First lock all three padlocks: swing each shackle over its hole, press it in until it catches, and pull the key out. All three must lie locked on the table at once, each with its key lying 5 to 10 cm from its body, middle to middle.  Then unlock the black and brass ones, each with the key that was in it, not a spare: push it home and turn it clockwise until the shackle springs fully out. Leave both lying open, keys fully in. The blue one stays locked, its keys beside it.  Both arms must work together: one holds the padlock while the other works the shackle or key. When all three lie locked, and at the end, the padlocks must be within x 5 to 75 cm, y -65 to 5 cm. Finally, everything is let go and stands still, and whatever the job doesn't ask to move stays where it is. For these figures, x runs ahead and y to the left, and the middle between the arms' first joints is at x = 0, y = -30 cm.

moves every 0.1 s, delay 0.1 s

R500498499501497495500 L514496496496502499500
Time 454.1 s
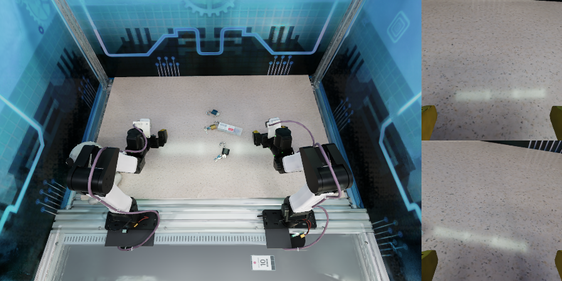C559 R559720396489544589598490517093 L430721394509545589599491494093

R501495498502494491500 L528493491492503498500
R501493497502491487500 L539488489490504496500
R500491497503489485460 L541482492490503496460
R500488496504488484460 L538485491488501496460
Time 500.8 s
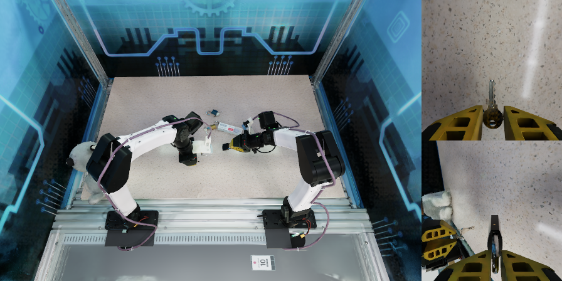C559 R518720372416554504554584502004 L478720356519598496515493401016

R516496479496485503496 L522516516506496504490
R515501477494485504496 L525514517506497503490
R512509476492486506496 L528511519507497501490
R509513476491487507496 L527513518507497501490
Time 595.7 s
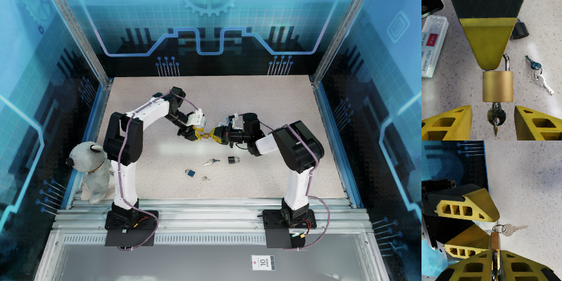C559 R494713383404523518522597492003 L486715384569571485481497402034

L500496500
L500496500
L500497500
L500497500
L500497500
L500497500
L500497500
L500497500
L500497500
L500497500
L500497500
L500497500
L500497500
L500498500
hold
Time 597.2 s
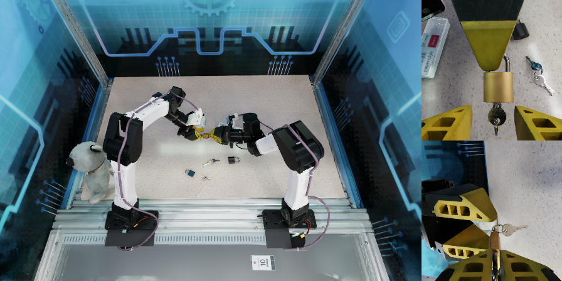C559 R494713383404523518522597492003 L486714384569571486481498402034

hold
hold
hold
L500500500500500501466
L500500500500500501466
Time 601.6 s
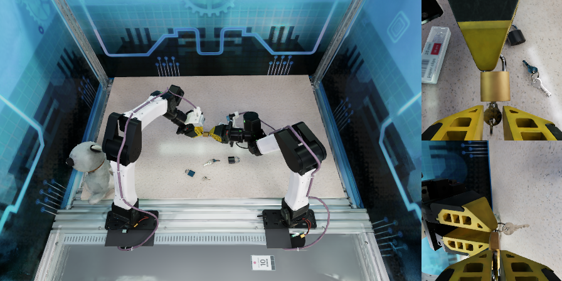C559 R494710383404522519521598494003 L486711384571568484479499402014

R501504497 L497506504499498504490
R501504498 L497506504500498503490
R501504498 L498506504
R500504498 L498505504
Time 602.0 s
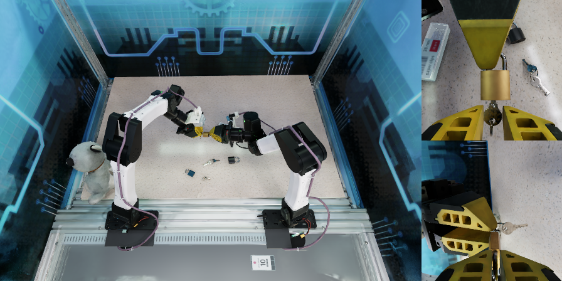C559 R494711383405523519522597492003 L485712384569571485480498402014

R499502498 L501502503
R499499498 L500501502
R501497500 L498500502499499498490
R502496501 L496500501499499499490
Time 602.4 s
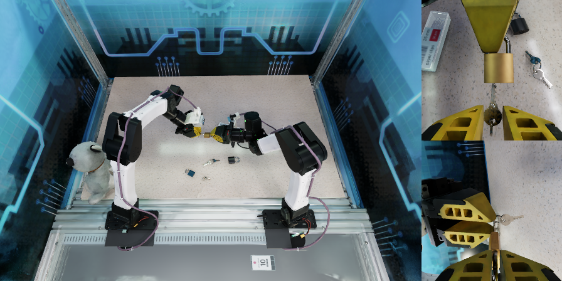C559 R495711382404523517522597490003 L483714386568572487482498402014

R503496503502502500497 L499499499
R503495502503503500497 L499498496499502498490
R503494502503503500497 L498497495499503496490
R503496502503503500497 L499497494499503496490
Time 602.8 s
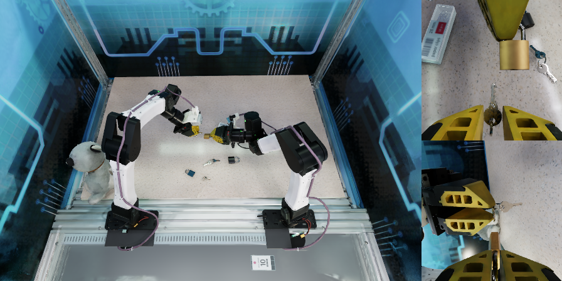C559 R495710381404523515522597491003 L481714387567573488484498401014

R504499502502503500497 L501497493499504496490
R503501502502503500497 L504497490498504496490
R503501503502503499497 L506497489498505496490
R503500504502503499497 L506497490498504496490
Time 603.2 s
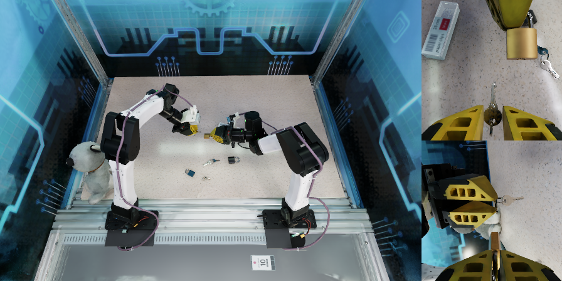C559 R495710381404523515521597491003 L479714388567573489485499401014

R503501504502504499497 L506497490498504496490
R503500504502504500497 L505497490497504496490
R503500505502504500497 L505497490497503497490
R502498506502503500497 L504499492497502498490
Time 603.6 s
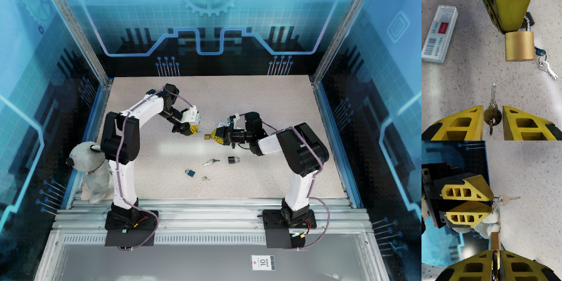C559 R495711380404523515522597491003 L480713387569571487482499402014

R501496507502503500497 L502499495
R501496505 L501500498
R500496504
R500497502
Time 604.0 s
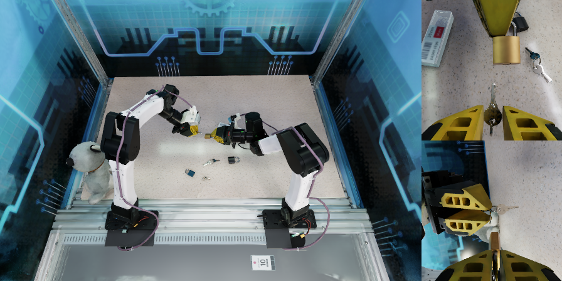C559 R496710381404524518522597491003 L480713386570570485482498402014

R499498501
hold
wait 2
R495501502501497498497 L485503498501495505490
R491503504501495495497 L470506495500491510490
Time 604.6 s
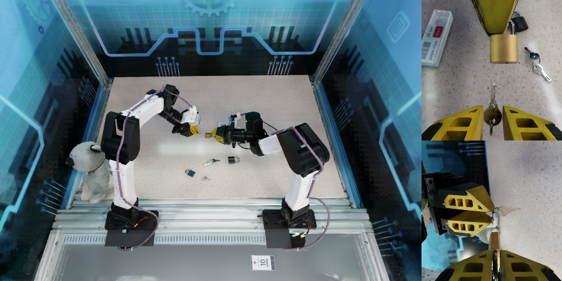C559 R496710381404523518522597492003 L480713386569570485482497402014

R490504504501494495497 L468507495501491511490
R488509503499492493497 L460501499504488514490
R488517500497491491497 L456496501506485515490
R489519497496491491497 L461495501506487513490
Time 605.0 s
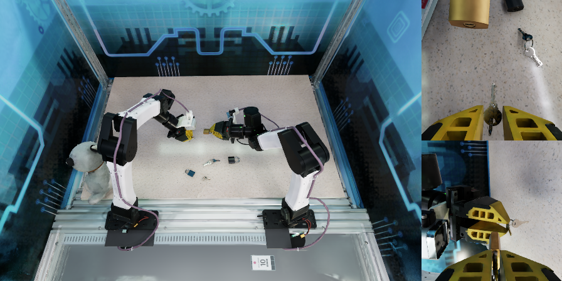C559 R494707386405526517526597498003 L471718381562577486490491401014

R487524495495489490497 L459498502506486515490
R485531492493488489497 L455502502505485516490
R486531491492489491497 L460502501505486514490
R486530490492488491497 L457501503506485515490
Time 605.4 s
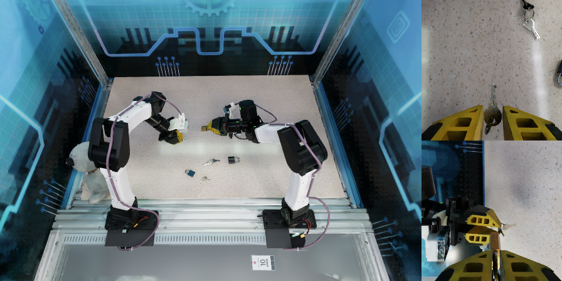C559 R491707389406532513532595503003 L460719379554584492502489401014

R486529490492486491497 L455501503506484517490
R487526490493487492497 L460500504506486515490
R486526488492486493497 L456501503506485516490
R486528486491485492497 L453502502506484517490
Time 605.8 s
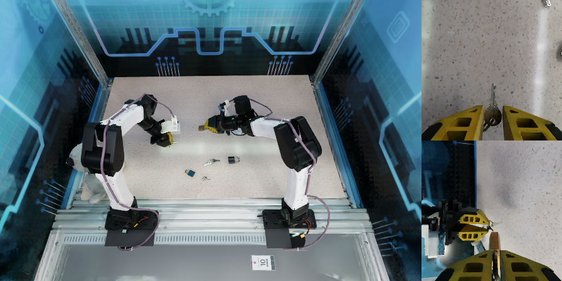C559 R488709390408538507538592506003 L450721377544590496514489401014

R486527487491486493497 L458501502505486515490
R486527486491486493497 L456501503506485516490
R486527484491485493497 L453502502506485517490
R488526485491486495497 L458501501505486515490
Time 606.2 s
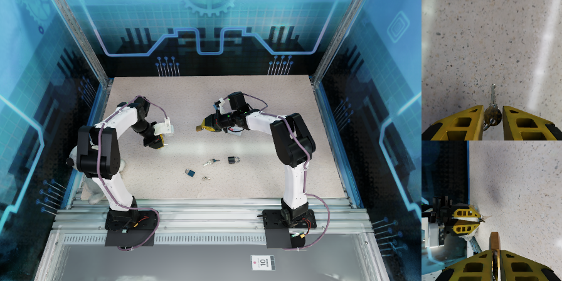C559 R484711392410543499543590509003 L439723375533594499526490404014

R487527484490485495497 L476502506506490512490
R486527484489484494497 L494505511507493509490
R483528486489483494497 L505509512506495507490
R483529484489482494497 L511511514506496505490
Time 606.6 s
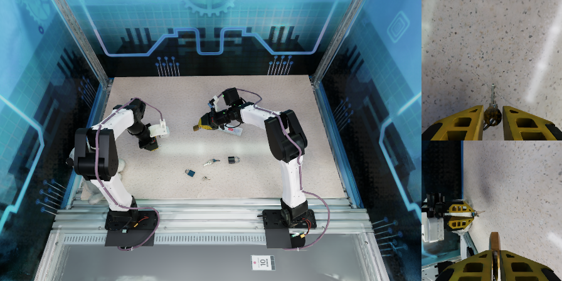C559 R480713395412547491545588515003 L436725375527596502532493406014

R484533480488482495497 L513514515505496505490
R484537479487483495497 L513518515504496505490
R485544476486485495497 L513519515504496505490
R485547475486488496497 L513517516505495504490
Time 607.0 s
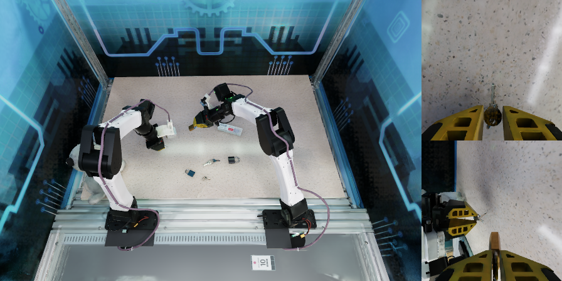C559 R475718397416550481547586520003 L443729377526597501531493405014

R490540474487490497497 L507512515506495504490
R491537476488493499497 L505509515506495504490
R491532480489494500497 L505508514506496504490
R490531482490495500497 L505509513505496504490
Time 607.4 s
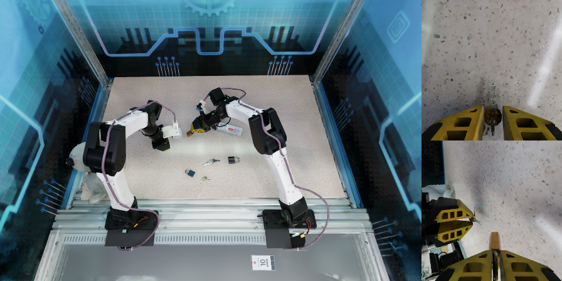C559 R473725395418552476548585520003 L447732379526597502532494406014

R489533482490495500497 L504508513505496504490
R491528483491496501497 L504505515505496504490
R492521484491496501497 L504503516506496504490
R494518485491496501497 L505501517506497503490
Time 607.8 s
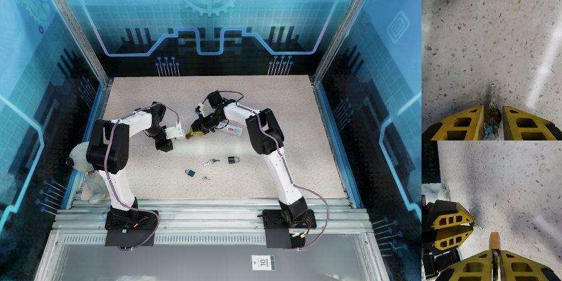C559 R471729394418552475548585521003 L449735379525597501533492406014

R496518484490497500497 L505500518507497503490
R496519483490497500497 L505500518507497503490
R496519483490497500497 L504501517506497503490
R497518484490497499497 L502501515506497503490
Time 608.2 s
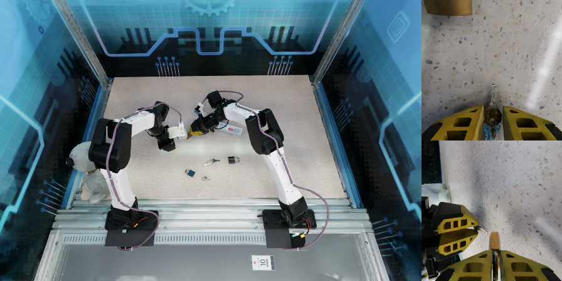C559 R471730393418551474547586519003 L452735380526597501532493406014

R498513487492498499497 L499501514506496504490
R500505492495499499497 L498500513506496504490
R502501497 L497501513506497504490
R502501498 L497501513506497504490
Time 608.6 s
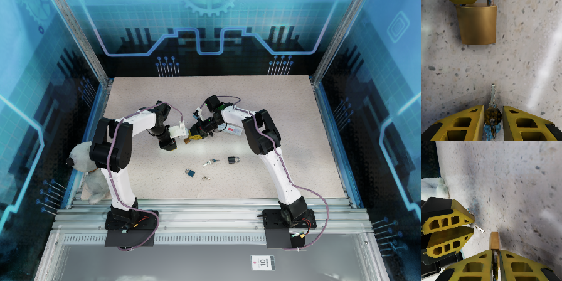C559 R470733390418549469547587516003 L452735381526597502533493406014

R502501499 L497501513506497504490
L496501511505498504490
L496501509504498503490
L497501506503499502490
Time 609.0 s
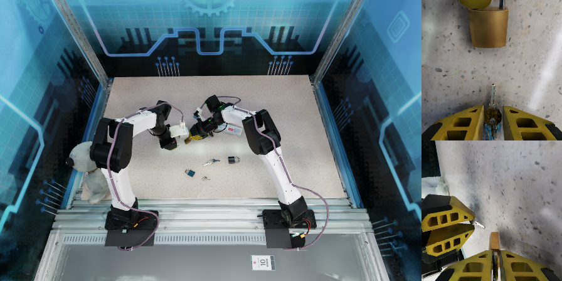C559 R470733390419549469547587515003 L452735382524597505535496406014

L497501503
L498501500
L498501498
L499501497
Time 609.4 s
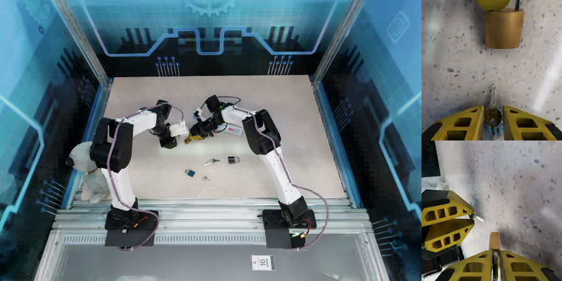C559 R470733390419549468547587514003 L452735384523597507535499406014

R500500502 L499501497
L499501497
R500500502 L499501497
R500500502 L499501497
R500500502 L499501497
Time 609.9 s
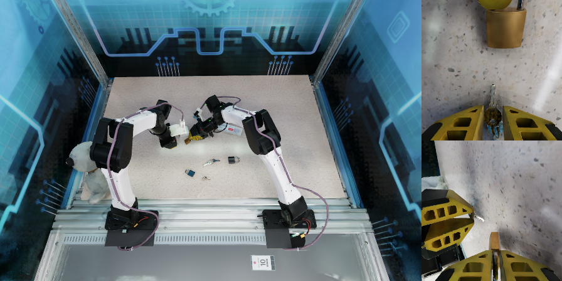C559 R470733390419549469547587514003 L452735384522597507535499406014

L499501497
L499501497
L499501497
L500501498
L500501498
R500501500500500500514 L500501498499500500522
R501501500500500500509 L499501499499500500522
R501501500500500500506 L500500499500500500517
L502497502
L503497502
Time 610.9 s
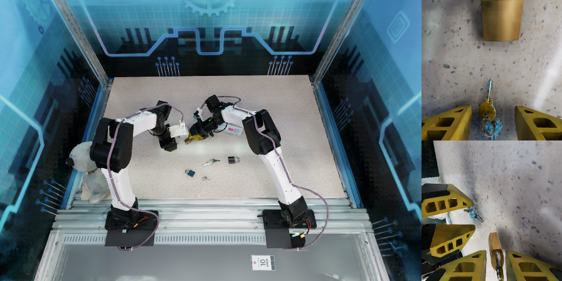C559 R470733390419550469548587515012 L451736383521598507535499406035

L502497502
R510499503 L503488502503500492500
R517498506 L503481503505500486500
R518497505 L505477502506500484500
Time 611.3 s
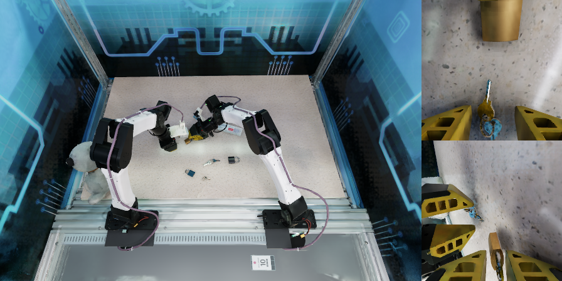C559 R471733390419550469548587516012 L451736382524597506536497407035

R518492506 L502474503507501484500
R514488505 L503474504508502485500
R509485502 L503477503508503486500
R506482501 L502479502508503488500
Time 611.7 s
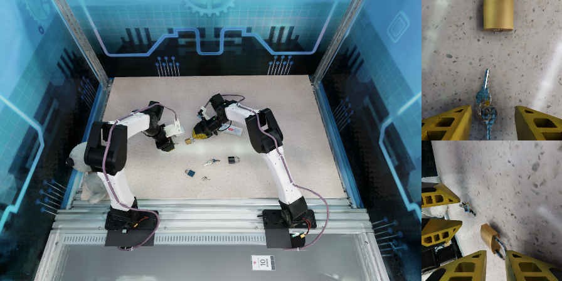C559 R475733392420551469549586514012 L449733382534594509538495408035

R505481502 L503480503508503489500
R506479503 L503479504508503489500
R506477505502499503500 L503479504508503490500
R506477504502500503500 L502480504508503490500
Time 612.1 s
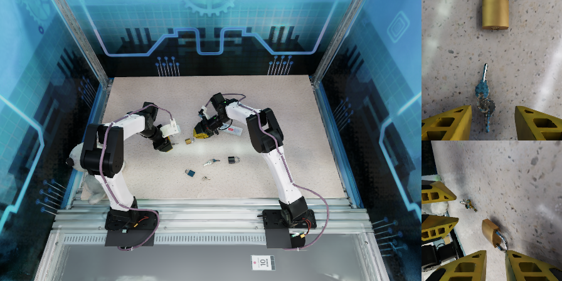C559 R477732392420551468550586514012 L448731381540591511538494408035

R504478503502500503500 L504482504508503492500
R503480502501500503500 L504483504507503493500
R502480501502499503500 L505484505507503494500
R501480502502499504500 L505484505506503495500
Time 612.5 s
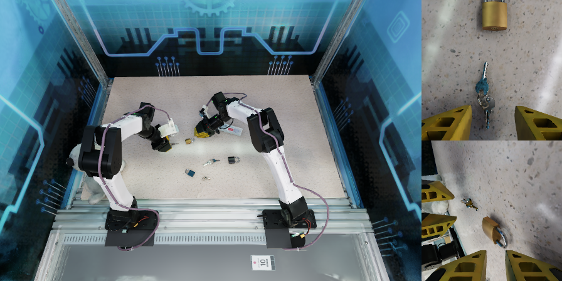C559 R478731392421551467550586513012 L448730381543590512537494407035

R501480503502500504500 L504485505506503495500
R501480503502500504500 L504485505506502495500
R501481503502500504500 L504487504505502496500
R500482502502500504500 L503491503504501497500
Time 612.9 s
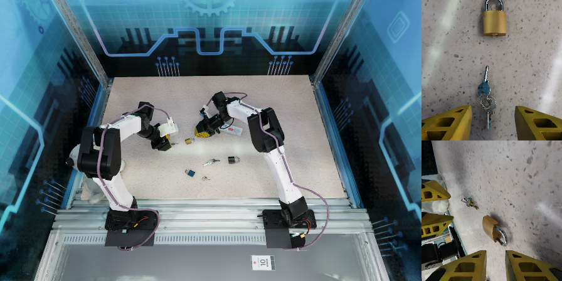C559 R478730392420551467550586513012 L449727382545588515536497407035

R498483501502499503500 L502497501
R498487500502499502500
R498494500
hold
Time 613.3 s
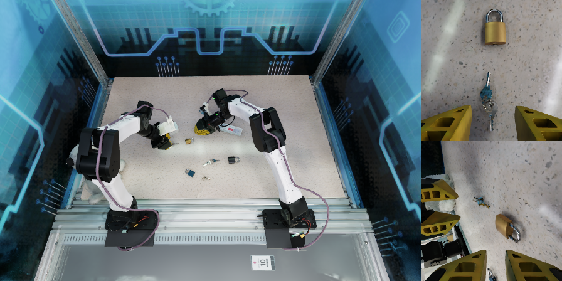C559 R478726393419549468547587515012 L449726382547587516535498406035

R500502499
R500503499
R499503499
R499503499
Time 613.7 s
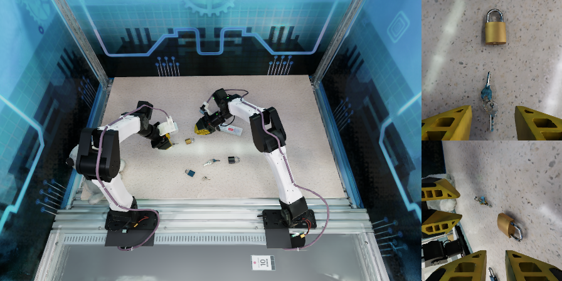C559 R478726393419549468547587515012 L449726382547587516535498406035

R499502499
R500502500
R500502500
R500502500
R500502500
R500502500
R500502500
R500502500
R500502501
R496492499507497501500 L498500500500503494500
R492481498514493502500 L496499501500506486500
R489477497520490503500 L496498501501509480500
R486474496524488503500 L500500499502511476500
R485479494526486503500 L504500498504512474500
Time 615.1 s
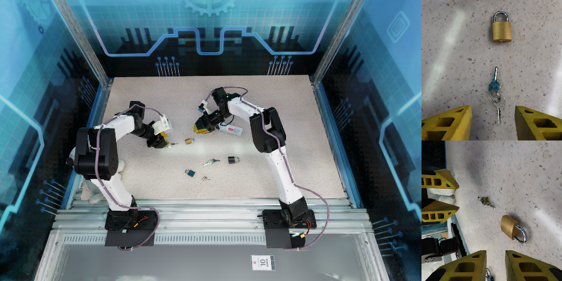C559 R476722393420551469543586529012 L445725384559579517533496406035

R485488494526486503500 L506498498506511472500
R487496495526486502500 L506496498509509472500
R488500496526486502500 L506497498510508472500
R487500497527486502500 L507497498508507479500
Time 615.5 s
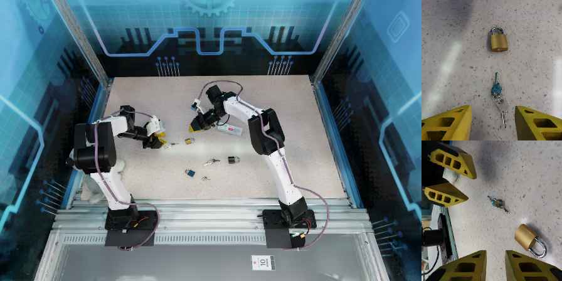C559 R472720390422554469534578552012 L444725384577561519526497404035

R486500497527486503500 L508497499505505486500
R485500499528486504500 L508498498503504491500
R484500500529486504500 L507500497500503494500
R484501500529486504500 L506502496499502495500
